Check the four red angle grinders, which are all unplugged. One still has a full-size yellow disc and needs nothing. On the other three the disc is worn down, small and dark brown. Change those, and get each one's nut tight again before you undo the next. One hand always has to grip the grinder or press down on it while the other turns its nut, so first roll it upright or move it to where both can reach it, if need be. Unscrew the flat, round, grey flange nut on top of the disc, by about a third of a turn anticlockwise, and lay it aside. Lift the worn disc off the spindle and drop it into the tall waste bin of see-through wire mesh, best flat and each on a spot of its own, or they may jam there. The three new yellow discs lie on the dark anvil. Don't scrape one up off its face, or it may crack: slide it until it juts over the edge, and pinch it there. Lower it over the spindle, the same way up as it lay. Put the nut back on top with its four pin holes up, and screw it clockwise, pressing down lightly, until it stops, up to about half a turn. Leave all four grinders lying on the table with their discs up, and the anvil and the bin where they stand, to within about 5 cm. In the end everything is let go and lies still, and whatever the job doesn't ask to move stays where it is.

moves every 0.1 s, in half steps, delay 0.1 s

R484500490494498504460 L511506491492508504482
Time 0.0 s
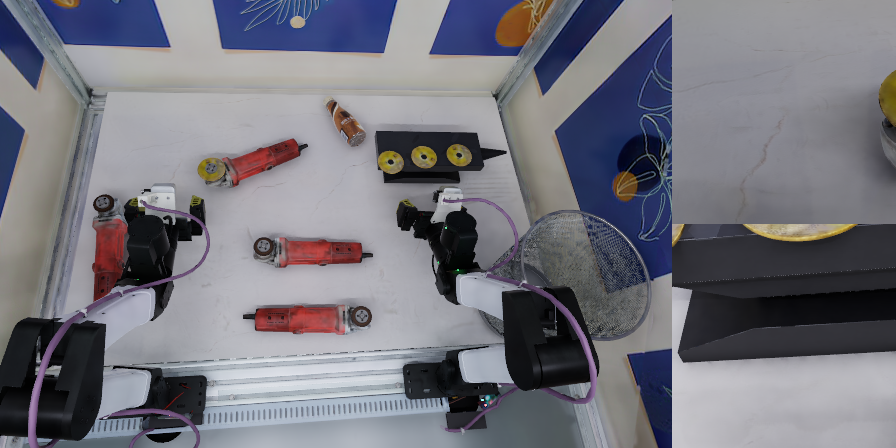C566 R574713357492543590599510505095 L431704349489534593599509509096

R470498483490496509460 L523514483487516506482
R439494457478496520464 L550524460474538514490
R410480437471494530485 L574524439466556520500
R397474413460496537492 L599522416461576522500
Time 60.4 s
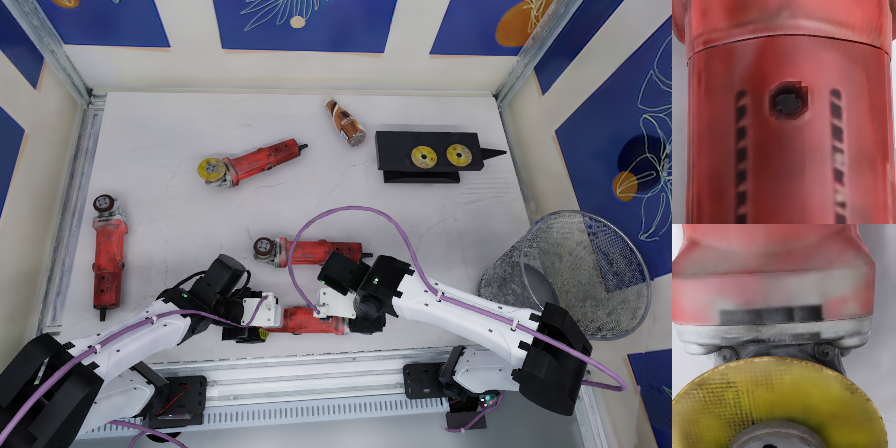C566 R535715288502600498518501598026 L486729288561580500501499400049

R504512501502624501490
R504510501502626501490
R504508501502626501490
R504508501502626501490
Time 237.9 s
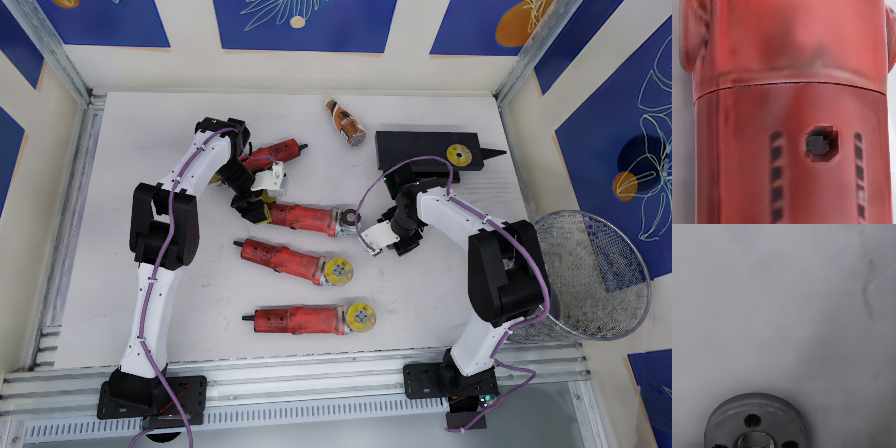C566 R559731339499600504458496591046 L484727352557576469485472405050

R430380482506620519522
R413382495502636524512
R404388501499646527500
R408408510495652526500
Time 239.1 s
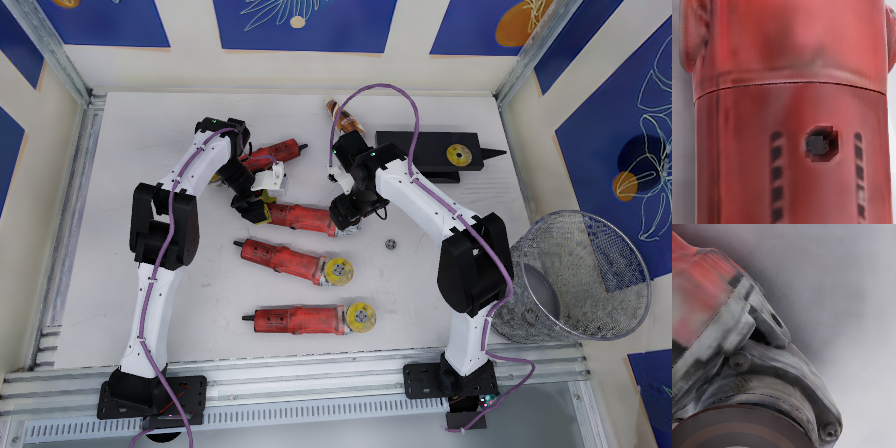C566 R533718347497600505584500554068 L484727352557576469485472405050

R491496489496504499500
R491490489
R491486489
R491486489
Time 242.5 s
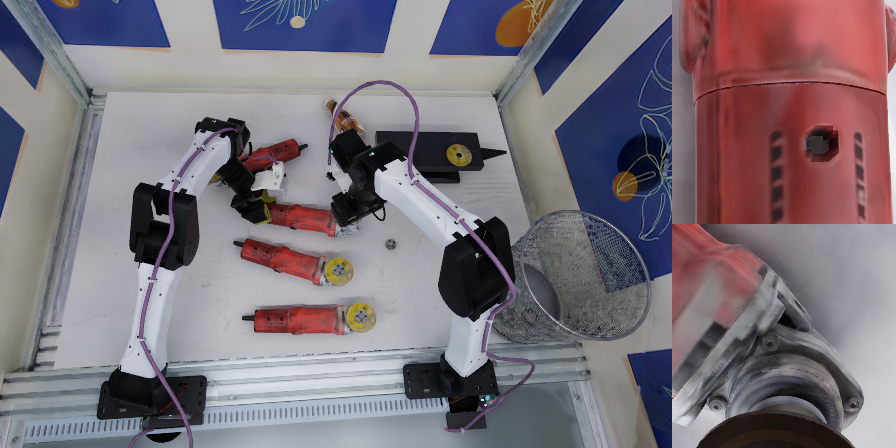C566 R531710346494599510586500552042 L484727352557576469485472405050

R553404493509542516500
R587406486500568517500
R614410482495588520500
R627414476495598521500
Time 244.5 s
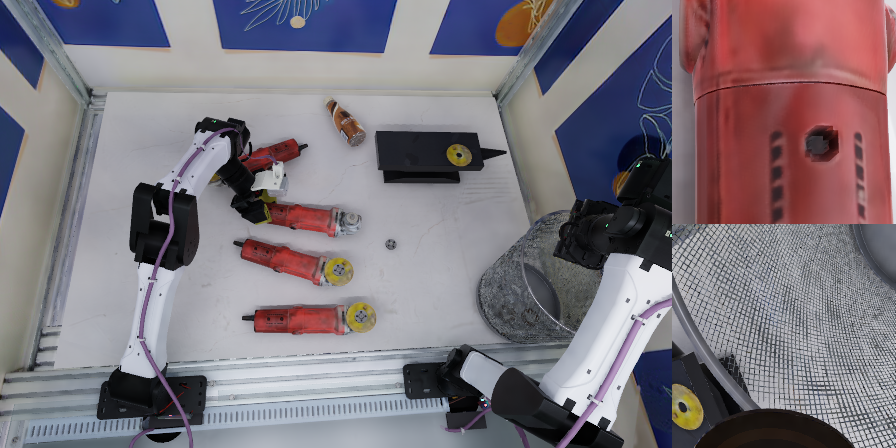C566 R621656313527589536457544422042 L484727352557576469485472405050

R551598480472550531500
R527624490465526534500
R515636493462514536500
R505644493467508533500
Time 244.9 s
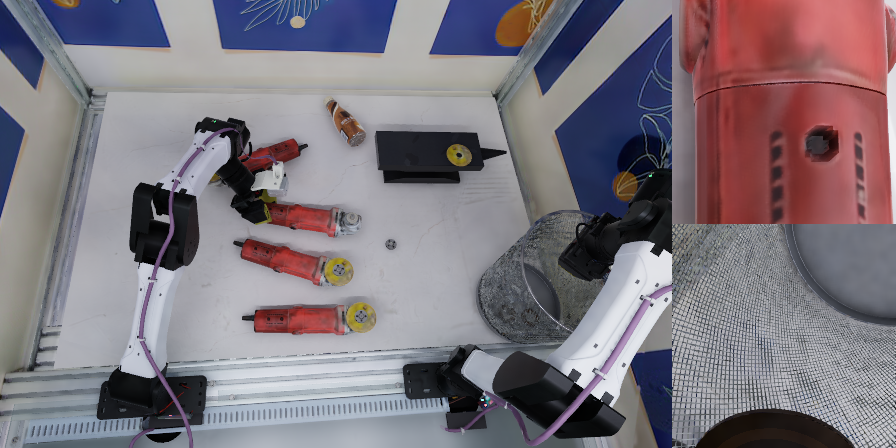C566 R626669310520596518436527428042 L484727352557576469485472405050

R501648498473504529500
R500648500479502524500
R503646503485502520500
R507620505488502515500
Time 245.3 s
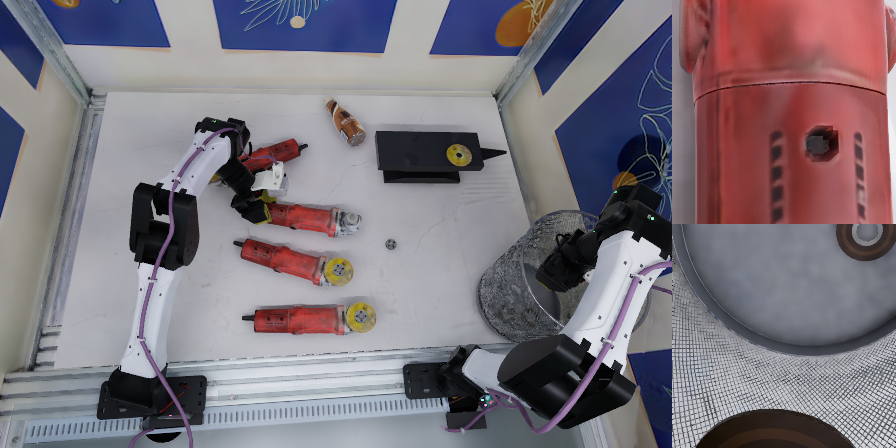C566 R624689308507600506433509426042 L484727352557576469485472405050

R507596505492502512500
R508562507495502507500
R508544503495502507500
R504536499495502507500
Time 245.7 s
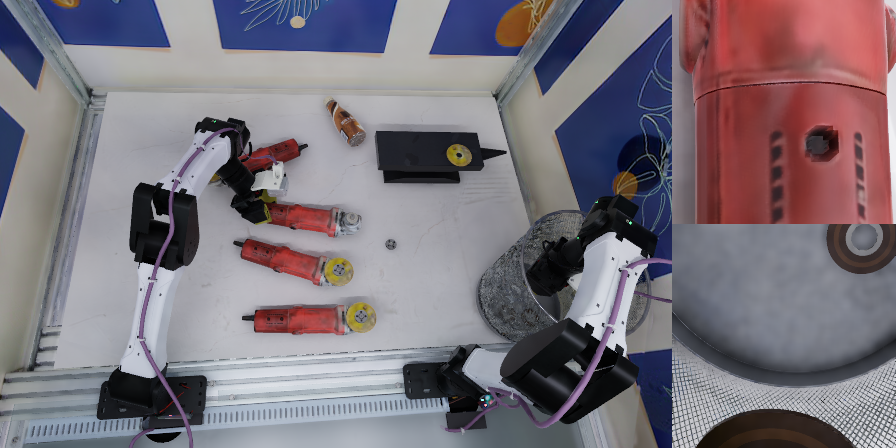C566 R624697309506600505433507426042 L484727352557576469485472405050

R502534494493502508500
R500534494492502510500
R499534491490502509500
R498530493491500507500
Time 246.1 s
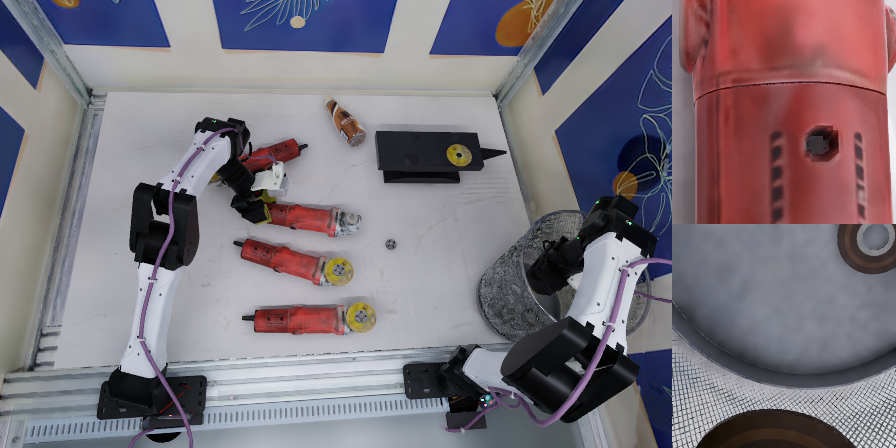C566 R625699309504600504432506427042 L484727352557576469485472405050

R498518495496500505500
R499506497
hold
hold
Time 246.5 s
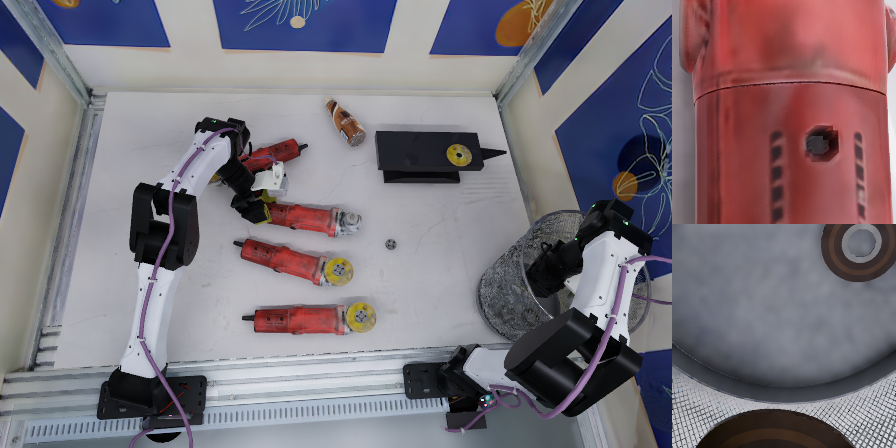C566 R625701308502600502431503427042 L484727352557576469485472405050

hold
hold
R498500499498498499518
R498500499498500499518
R500484500501500498512
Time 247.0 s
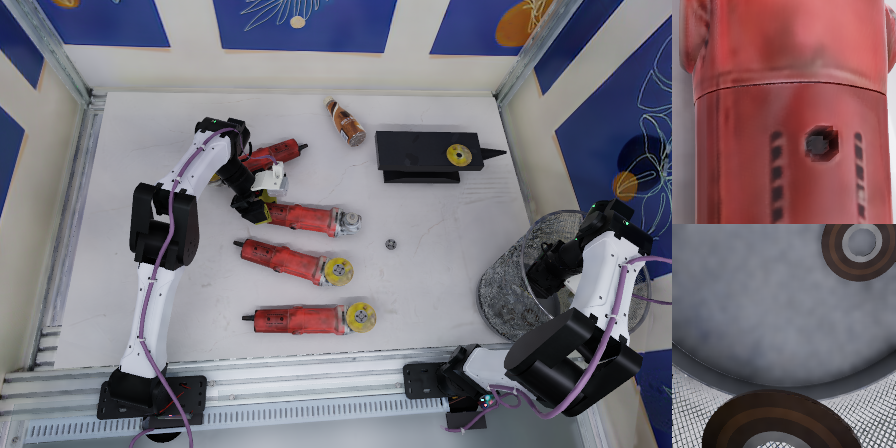C566 R625701308502600503431503427054 L484727352557576469485472405050

R504468501503500497500
R507428505507500492500
R509388510511498487500
R511354510518498479500
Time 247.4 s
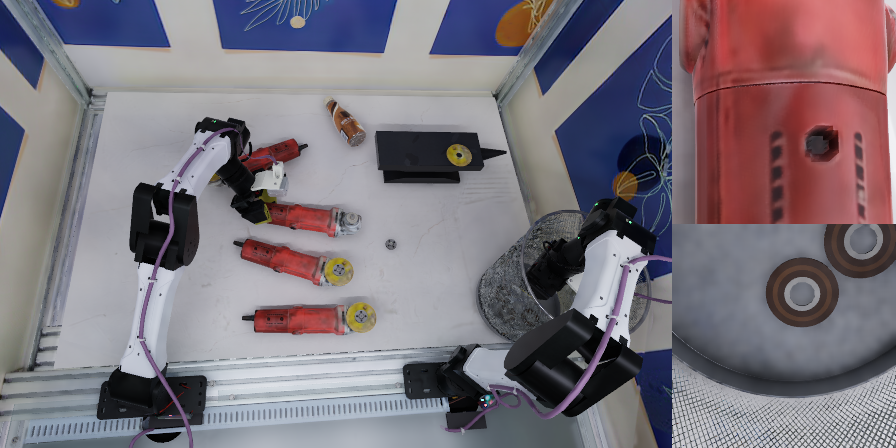C566 R625698309503600504431505427060 L484727352557576469485472405050

R506342500519498477500
R497342490521498469500
R494342487525498464500
R479358505526484460500
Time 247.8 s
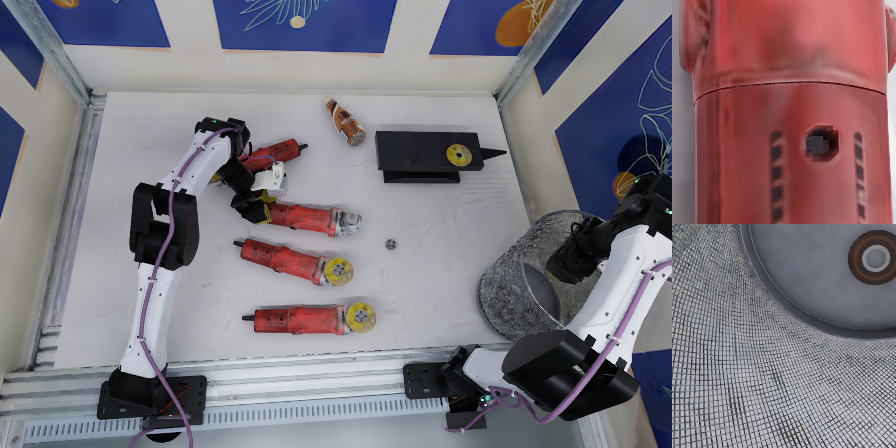C566 R628673313517597519434526429060 L484727352557576469485472405050

R471372528526472460500
R453400568519450462525
R444422595515434463525
R436448617509422463513
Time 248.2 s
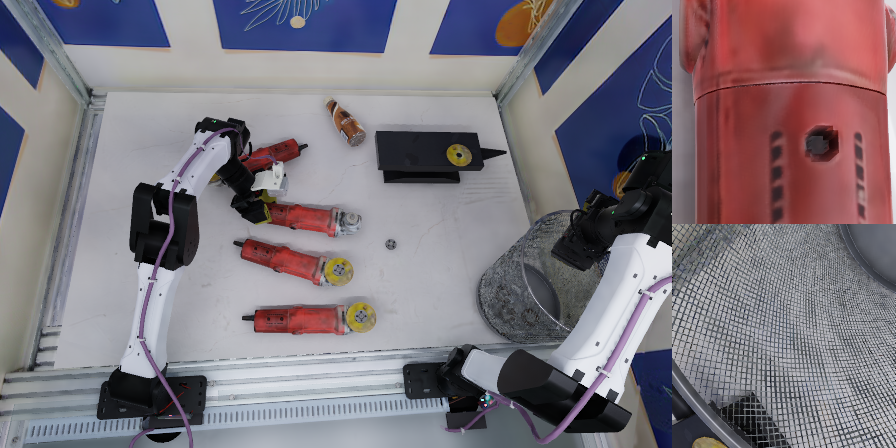C566 R621659320525591533453542422078 L484727352557576469485472405050

R437468633505418461500
R439490644504418459500
R441500647506418458500
R448518645505420455500
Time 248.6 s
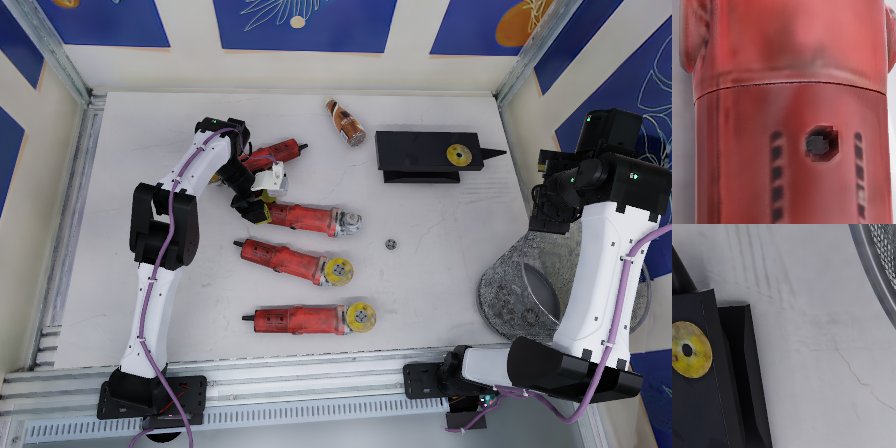C566 R608659338519590540496542409084 L484727352557576469485472405050

R454530645506422453500
R462554639502424452500
R468574635498426451500
R478594626494428449500
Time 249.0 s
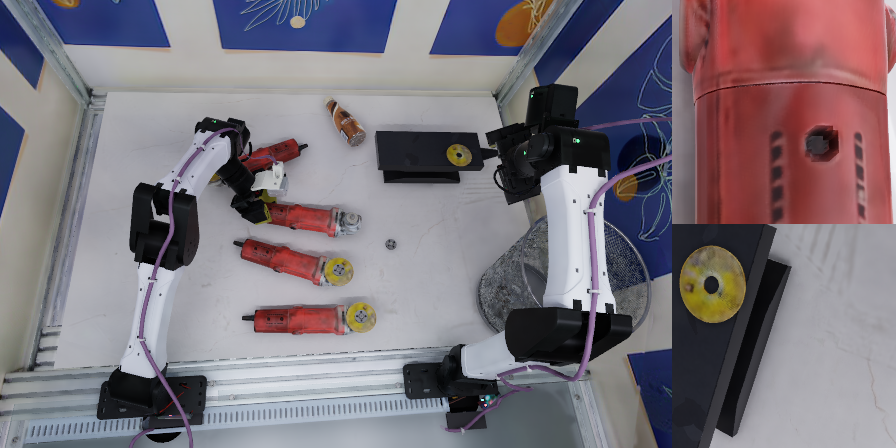C566 R598672358516589543544532416084 L484727352557576469485472405050

R485604622495428447500
R493604612497428448500
R497600605499430447500
R501572589503442454500
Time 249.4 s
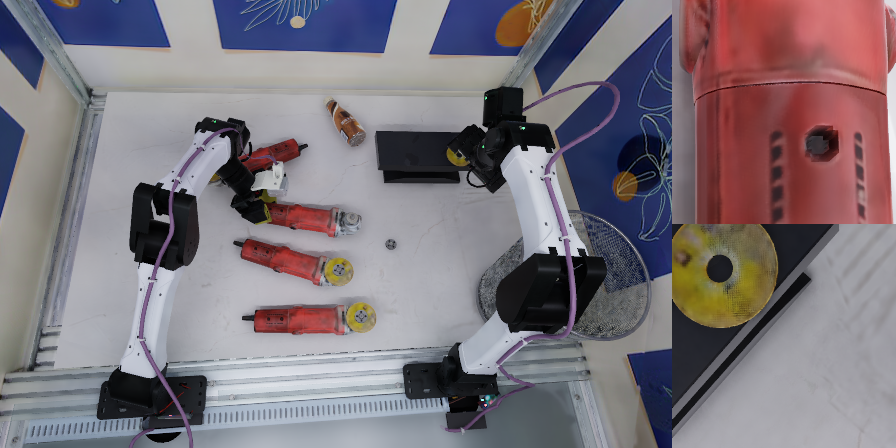C566 R595693371519590539576512436084 L484727352557576469485472405050

R502548575507454462500
R501514558511472474500
R502494543513484481500
R501488532513492488500
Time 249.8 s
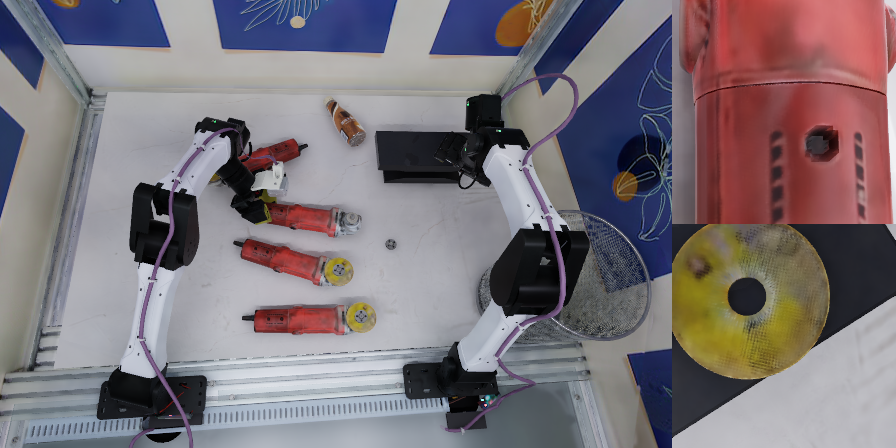C566 R595701376521589541587502451084 L484727352557576469485472405050

R500490525510496491500
R498492523509498493500
R499492521509500493500
R500494519506500494500
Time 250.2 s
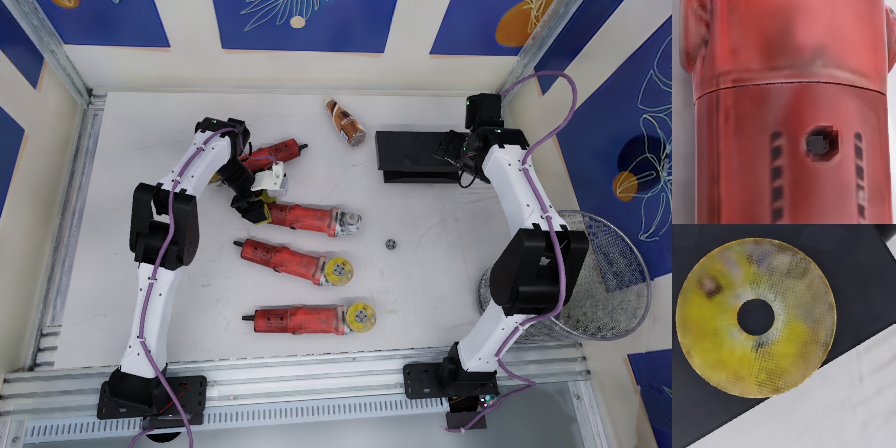C566 R595700378523587544588500453084 L484727352557576469485472405050

R500496513506500496500
R501498509
R502496505
R499498502
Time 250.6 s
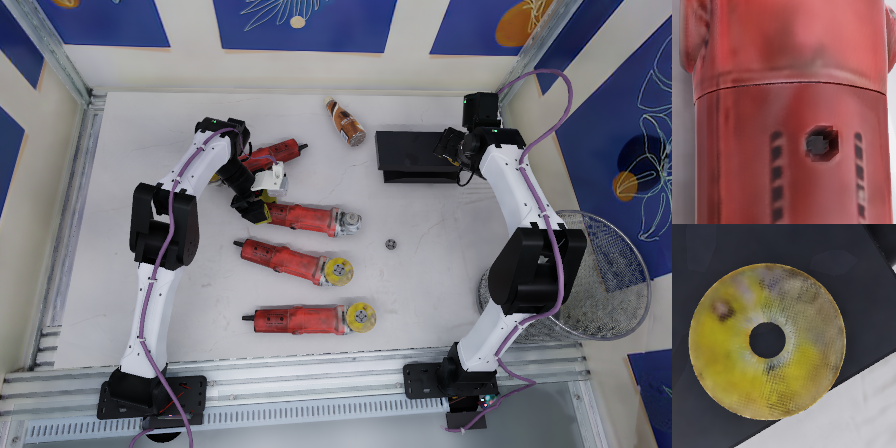C566 R595699380525586546588500453084 L484727352557576469485472405050

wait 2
R502504507497500501500
R506506515495500502500
R513514530492500506500
R521514543490500509500
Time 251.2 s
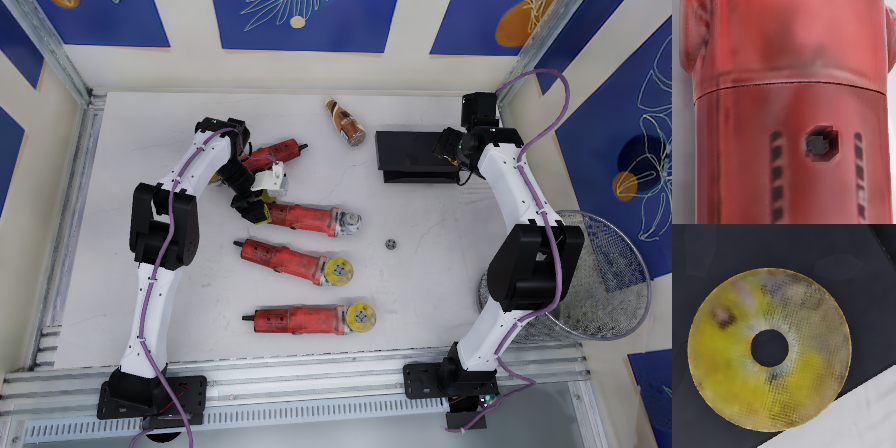C566 R595702383525586544588498453084 L484727352557576469485472405050

R523520538487500512500
R525530526485500514500
R517536506483500513500
R506536496483498511500
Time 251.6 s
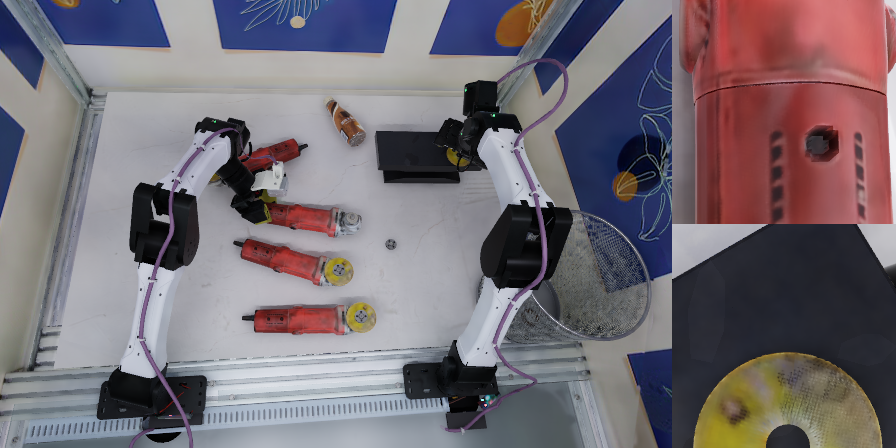C566 R599706390523588541588499453084 L484727352557576469485472405050

R499526491486498510500
R497516490490498509500
R498506493493498508500
R499508491494498506500
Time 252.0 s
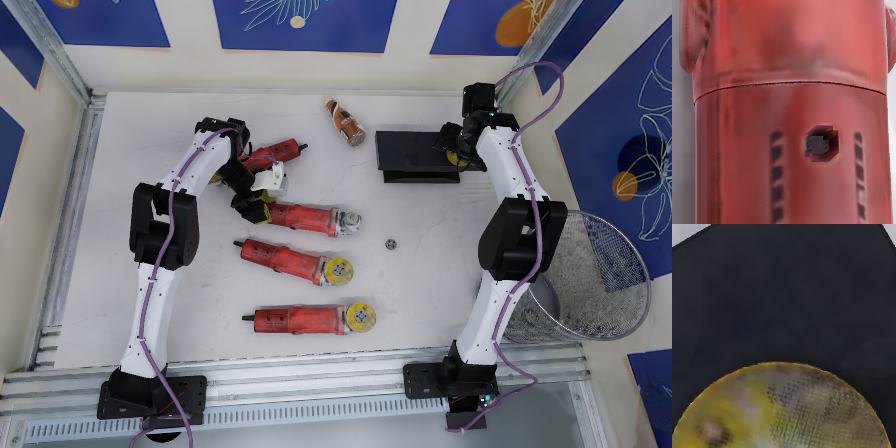C566 R599710390522590537588498453084 L484727352557576469485472405050

R499508491494498506500
R499508491493498508500
R499508491493498508500
R499506491494498506500
R499506491494498506500
R499508491493500508500
R501506492494500506500
R501506492494500504500
R501506492
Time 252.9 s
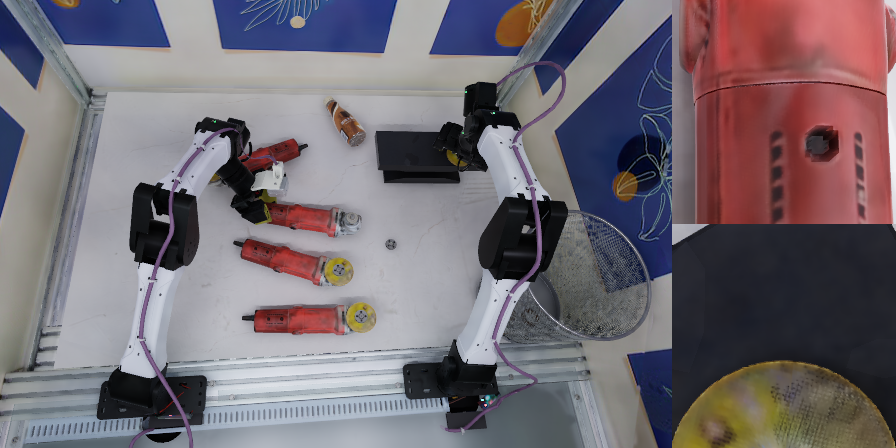C566 R599710390519591536589500454084 L484727352557576469485472405050

R500504494
R501504496
R501504496
R501504496
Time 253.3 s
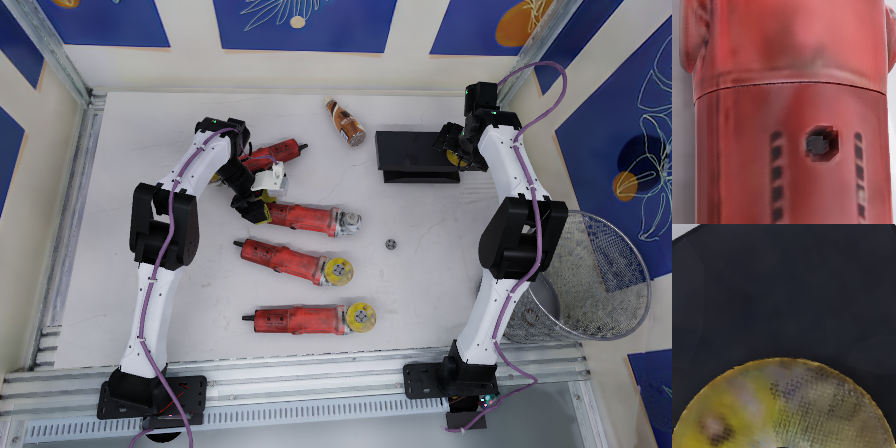C566 R599710389519592536589500454084 L484727352557576469485472405050

R501504496
R501504496
R501504496
R501504496
R501504496
R501504496
R501504496
R501502496
hold
R501502498500500500474
R501502498500500500474
R501502498500500500486
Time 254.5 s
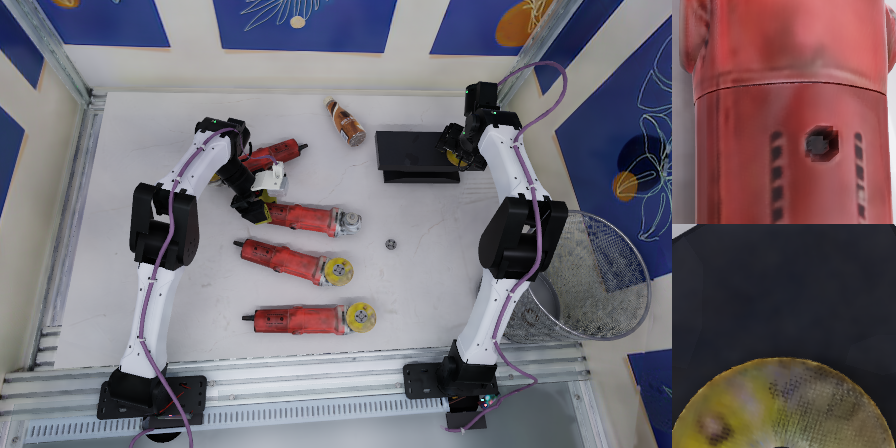C566 R599710389519592535589500454068 L484727352557576469485472405050

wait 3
R498502495500500500506
R495502490
R488502481
R482500473
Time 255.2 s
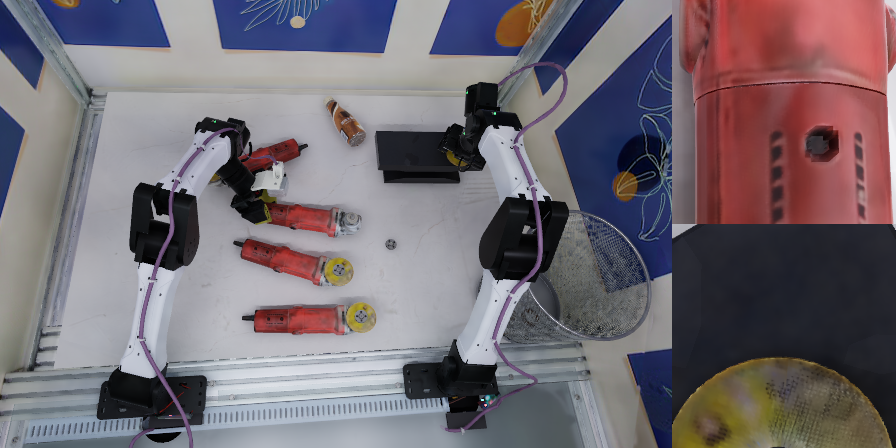C566 R599710389519591536589500454062 L484727352557576469485472405050

R478502467
R478502459494502500500
R478502459489502500500
R477504456487502502500
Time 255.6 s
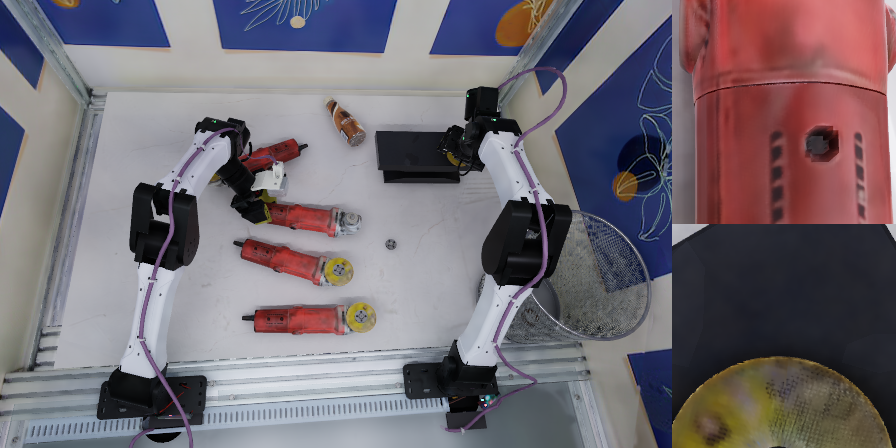C566 R599710389520589541588502453062 L484727352557576469485472405050

R478504459485500501500
R478504459485500501500
R476504458484500503500
R478504459484500503500
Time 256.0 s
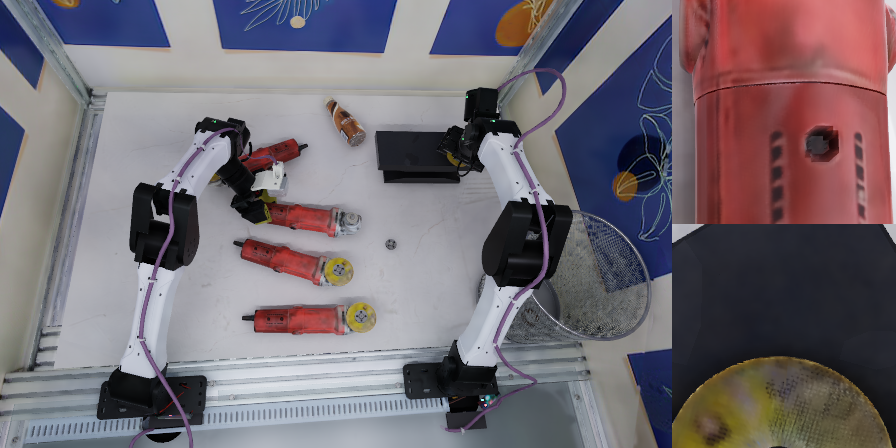C566 R599710389520589541588502453062 L484727352557576469485472405050

R478504461484498503500
R482502466486498504500
R489500482492500504500
R496500488
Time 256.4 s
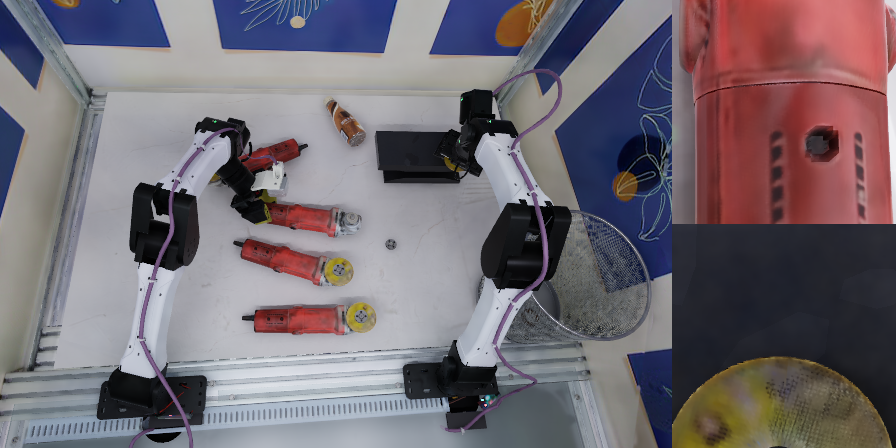C566 R597710385521591537588499452062 L484727352557576469485472405050

R495500490
R497500490
R496500492
R496500492
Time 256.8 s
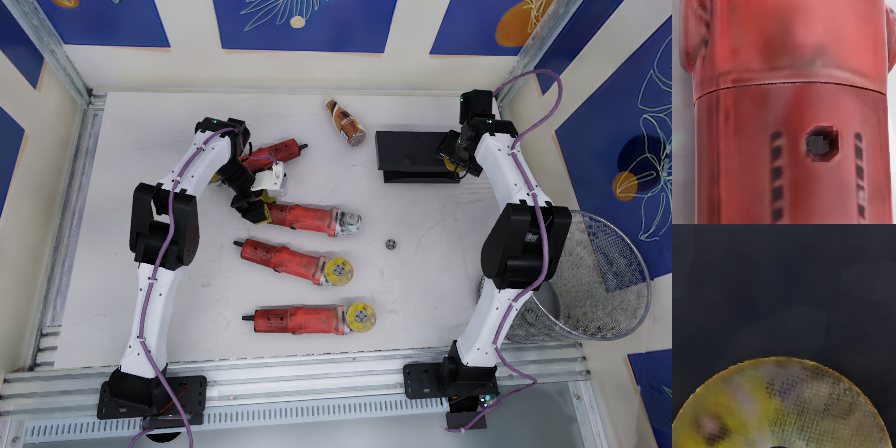C566 R596710384520591536588500452062 L484727352557576469485472405050

R498500495
R501500504
R501500509
R502500511
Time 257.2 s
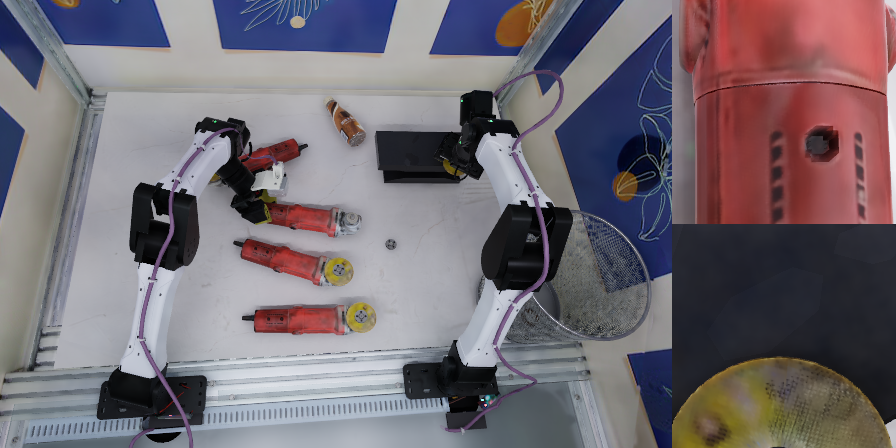C566 R596710383519592533588499452062 L484727352557576469485472405050

R502500511
R502500511
R504500514
R504500518
R504498518
R502498518
R502500520507500498500
R504498520507500498500
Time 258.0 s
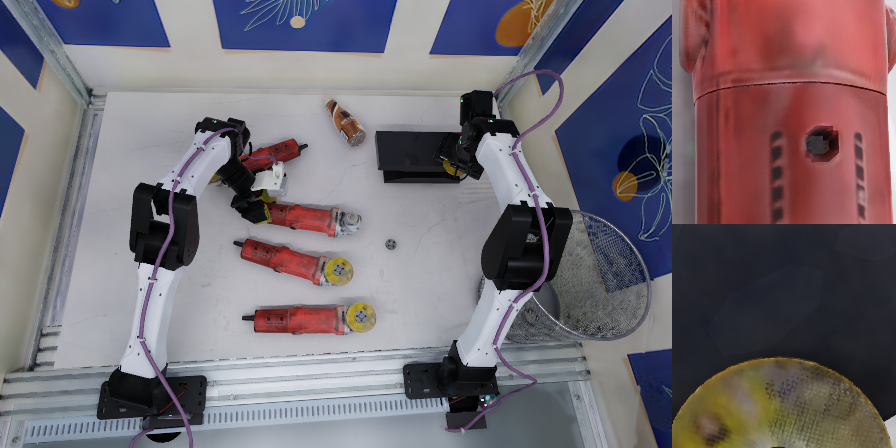C566 R596710382519593533588499453062 L484727352557576469485472405050

R504500520507500498500
R504500520507500498500
R502500520507500498500
R502500520506500500500
R502500518
R503500516
R502500513
R502500513
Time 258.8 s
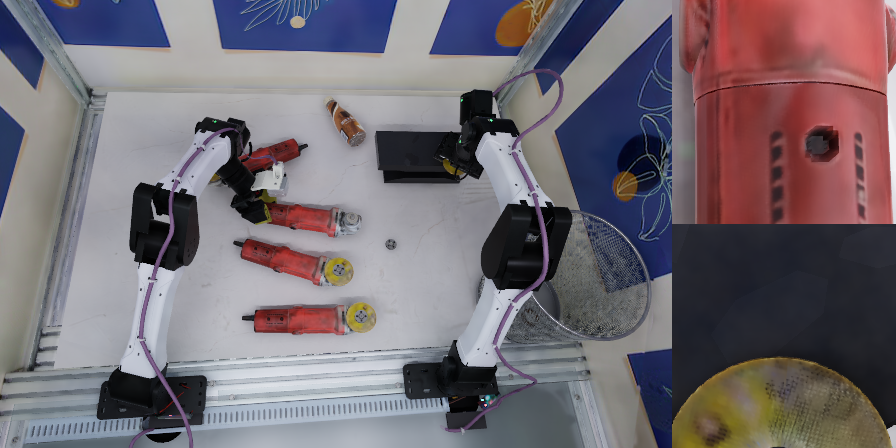C566 R596710383519592534588499453062 L484727352557576469485472405050

R502500511
R502500507
hold
hold
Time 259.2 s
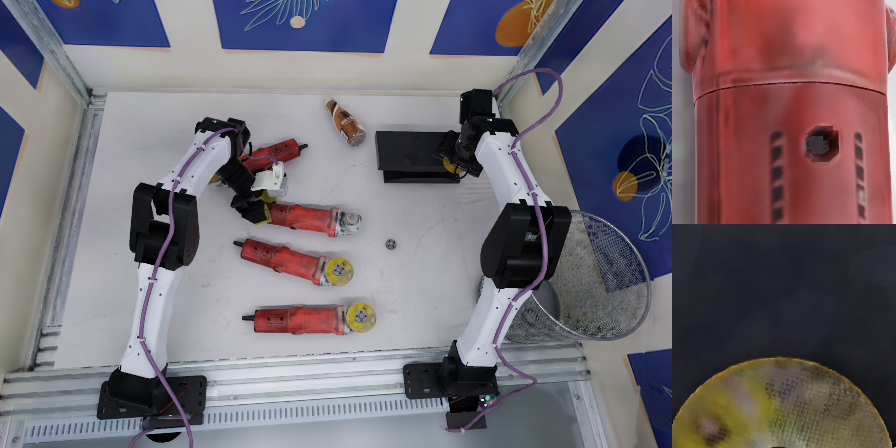C566 R596710384519592535588500453062 L484727352557576469485472405050

hold
R502500501500500500519
R502500501500500500519
R502500501500500500511
R501500496
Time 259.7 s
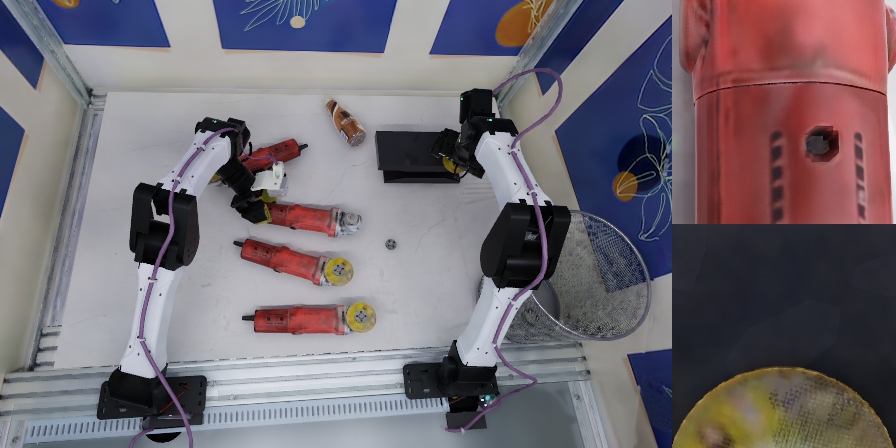C566 R596710385519592536588500453080 L484727352557576469485472405050

R502500494
R502500494
R502496494
R500494494
R501486496502500501500
R501478496
R501464496506500500500
R501450498511500500500
R503426522528502499500
R503402547542502500500
R503370558569512503500
R504340563591522506500
R495328526606536518500
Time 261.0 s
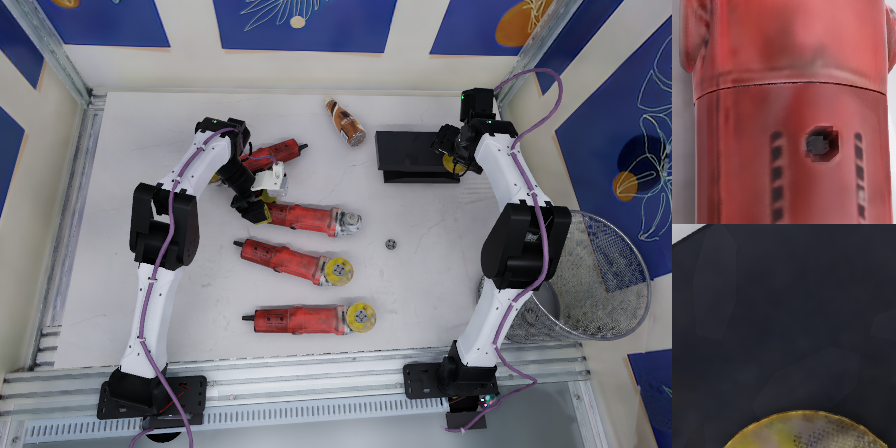C566 R596708389519586547587507452080 L484727352557576469485472405050

R490314505617546528500
R480332478622552540500
R476346472624556552500
R478378467619554565500
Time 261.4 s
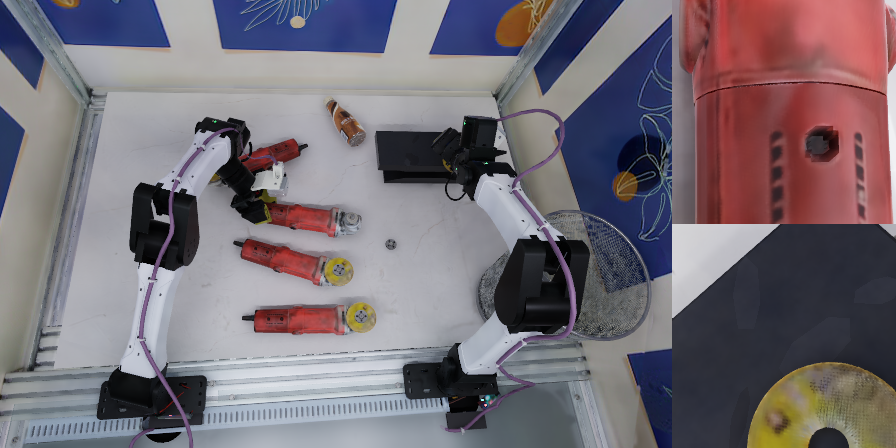C566 R592700382521565573573539444080 L484727352557576469485472405050

R480396466616550574500
R493414466611544583500
R501422466606538590500
R514428473599530592500
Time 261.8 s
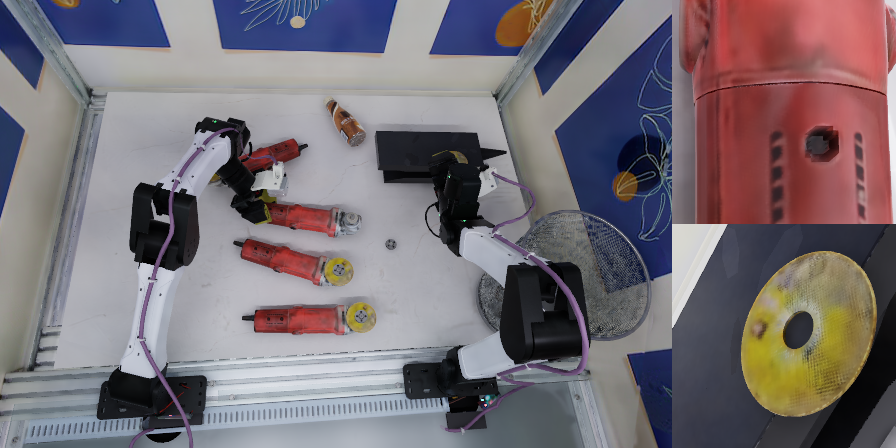C566 R588708372521545587543575450080 L484727352557576469485472405050

R521434482592522589500
R522440493578512574500
R520442496564506560500
R509420505554502540500
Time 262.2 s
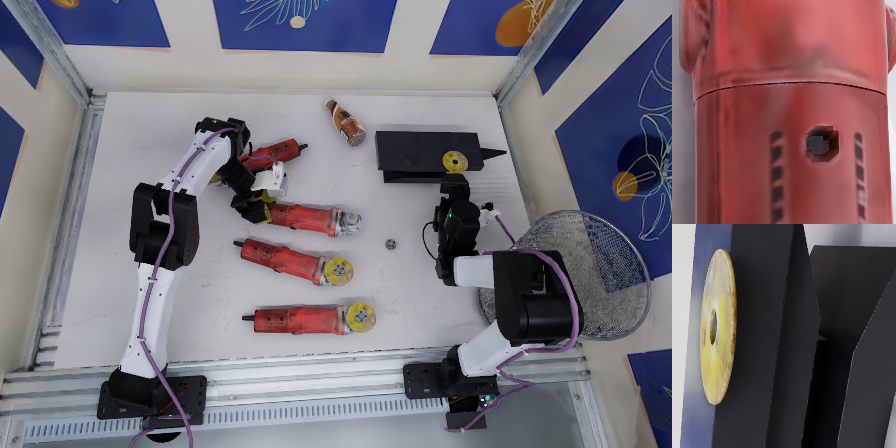C566 R591713367519531593508594467080 L484727352557576469485472405050

R500410511546500525500
R499416510537500515500
R501432504528500510500
R501442503523500506500
